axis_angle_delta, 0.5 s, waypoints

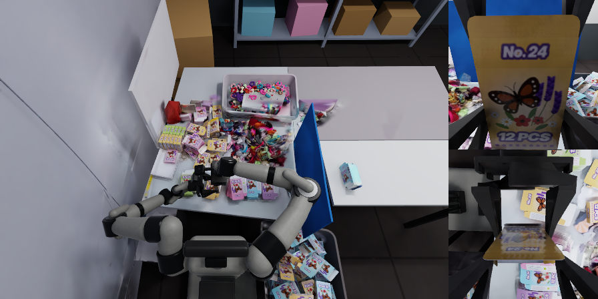R 346 20 285, 0 21 -98, 100 4 1, 59. L 345 24 217, 3 -100 5, -100 -3 0, 64. Camera -86 -30 1300, 50 1 -86, 1 -100 -1

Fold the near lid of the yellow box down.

right position: 0.0 0.0 -0.8; rotation: -0.60 0.80 -0.07 1.2; gripper: 3.6
left position: 0.1 0.0 0.2; rotation: -0.72 -0.69 -0.08 0.5; gripper: 5.4
